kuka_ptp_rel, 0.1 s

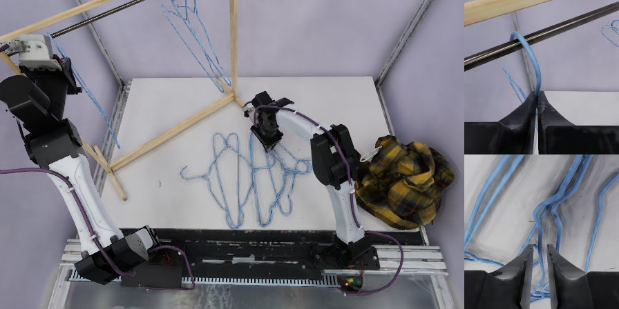R joints 30 130 105 -53 -1 -8, 394 -75 34, 17 13 -98, 62 -79 0, 17. L joints 31 67 87 -13 24 4, 341 435 508, 99 11 12, 13 -98 -12, 3. Camera -160 16 962, 49 4 -87, 3 -100 -3

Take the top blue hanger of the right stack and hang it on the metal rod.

R: PTP_REL {A1 -0.11, A2 0.05, A3 0.12, A4 -0.23, A5 -0.05, A6 0.12}
R: GRIP(7.9)
L: GRIP(20.8)
